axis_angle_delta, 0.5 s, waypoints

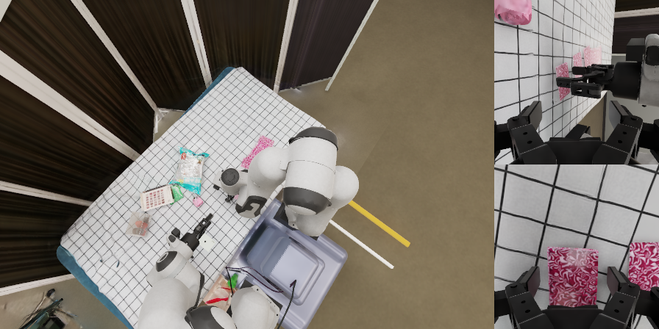R 324 -153 19, 0 0 -100, 10 -99 0, 71. L 337 24 118, -6 -90 -42, -3 -42 91, 71. Camera 161 -18 1190, 15 -24 -96, -85 -53 0

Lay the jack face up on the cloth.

right position: 0.1 0.1 -0.5; rotation: 0.85 -0.51 0.15 0.1; gripper: 4.3
left position: 0.0 0.0 0.0; gripper: 7.1
